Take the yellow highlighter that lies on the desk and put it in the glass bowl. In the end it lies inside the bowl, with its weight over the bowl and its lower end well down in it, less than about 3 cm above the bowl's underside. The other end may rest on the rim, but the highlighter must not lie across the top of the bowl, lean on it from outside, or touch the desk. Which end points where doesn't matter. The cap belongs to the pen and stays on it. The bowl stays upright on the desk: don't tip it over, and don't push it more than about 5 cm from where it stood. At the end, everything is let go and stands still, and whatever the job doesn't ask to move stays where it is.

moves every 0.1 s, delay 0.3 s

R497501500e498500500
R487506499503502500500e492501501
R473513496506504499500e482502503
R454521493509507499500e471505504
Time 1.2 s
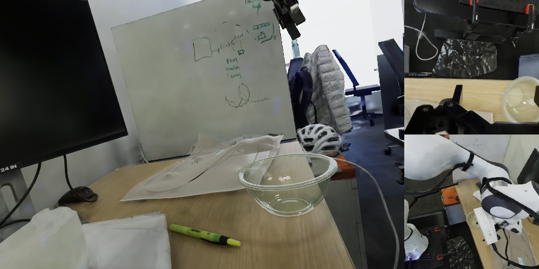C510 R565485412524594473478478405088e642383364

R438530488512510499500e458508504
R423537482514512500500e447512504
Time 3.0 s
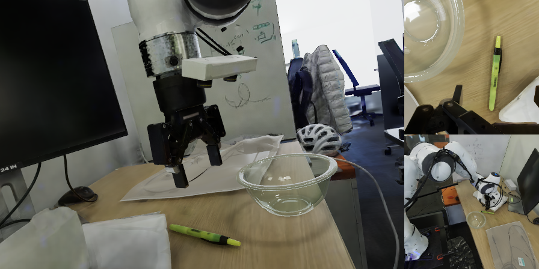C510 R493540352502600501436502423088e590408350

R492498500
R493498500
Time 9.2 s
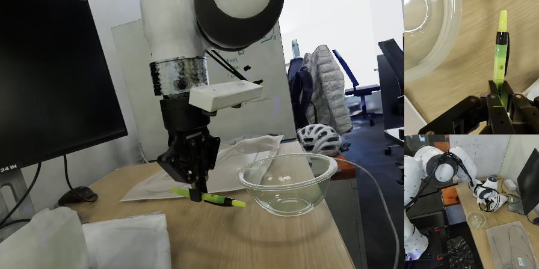C510 R491546356492600504435498424012e589410349

R552456519507501508490
R549462514503502505490
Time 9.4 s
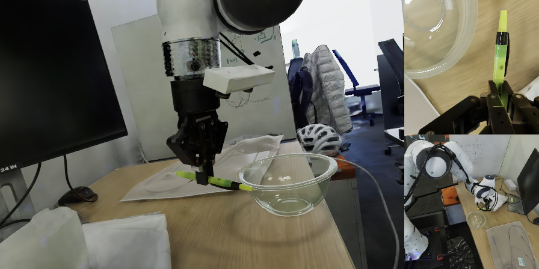C510 R495540359488599510435499424012e595404348

R544466513501501504490
R532474510501501503490
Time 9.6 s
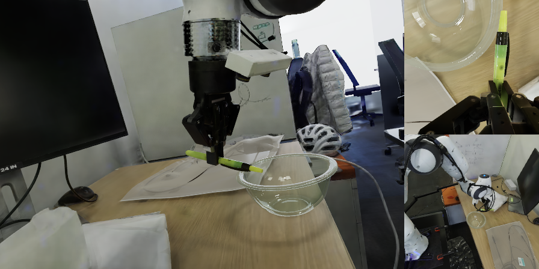C510 R502534364482597516435501424011e603398348

R523480507
R515486502
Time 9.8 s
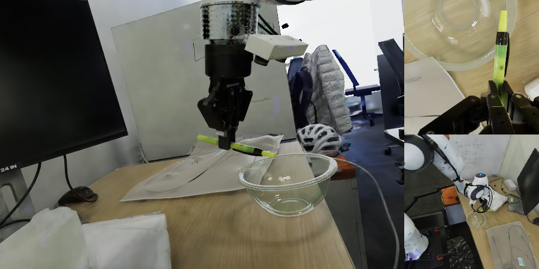C510 R507529366480597517435500424011e609393349

R510490500
R507492500
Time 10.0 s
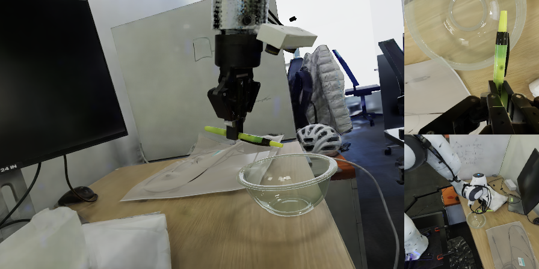C510 R511526368479596518435500424011e614391351

R506492501
R505492501
